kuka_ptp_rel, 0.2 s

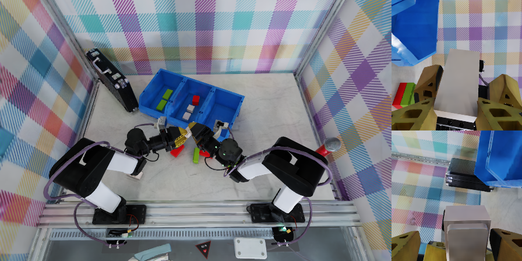R joints 50 98 26 74 5 81, 287 19 176, 70 72 3, 14 -10 -99, 63. L joints -25 94 19 74 46 -89, 269 49 162, 33 -94 -1, -1 -2 100, 33. Camera -109 -2 852, 50 1 -87, -1 -100 -1

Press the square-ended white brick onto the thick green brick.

R: PTP_REL {A1 -0.10, A2 0.24, A3 -0.02, A4 0.46, A5 -0.10, A6 -0.04}
R: GRIP(54.8)
L: GRIP(0.0)
